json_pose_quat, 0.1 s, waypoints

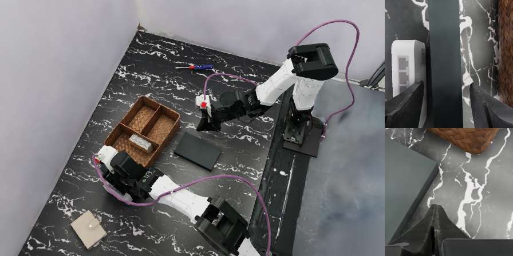R 352 -138 50, 82 35 -46, 35 -93 -7, 0. L 540 144 90, 71 -17 -68, -22 -97 0, 44. Camera 193 420 1166, 14 -44 -89, -95 -31 0
{"right": {"position": [0.352, -0.138, 0.050], "rotation": [0.123, -0.844, -0.137, -0.504], "gripper": 0.000}, "left": {"position": [0.540, 0.144, 0.090], "rotation": [0.046, 0.912, -0.103, 0.395], "gripper": 0.044}}

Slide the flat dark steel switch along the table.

{"right": {"position": [0.366, -0.137, 0.064], "rotation": [0.122, -0.833, -0.122, -0.525]}, "left": {"position": [0.530, 0.145, 0.111], "rotation": [0.044, 0.922, -0.108, 0.369], "gripper": 0.068}}
